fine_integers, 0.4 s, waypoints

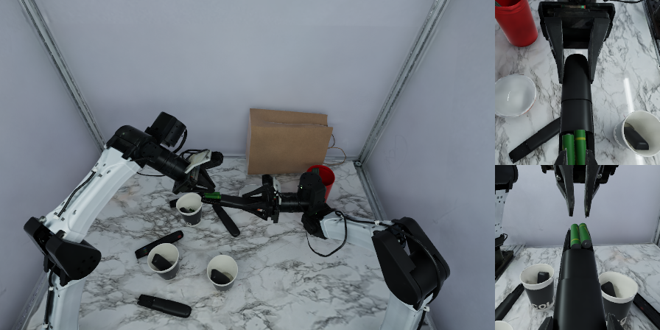R 342 -44 237, 1 100 -2, 100 -1 -1, 35. L 345 56 299, -4 -73 -68, -100 0 6, 13. Camera -88 -29 853, 68 -2 -73, -1 -100 2
34208,-4381,23739,-12384,-12119,-11926,3541,34544,5561,29915,17370,-16972,7035,1317

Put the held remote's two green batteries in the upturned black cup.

34208,-4380,23750,-12379,-12122,-11932,0,35014,5214,29588,17529,-16640,7550,3082
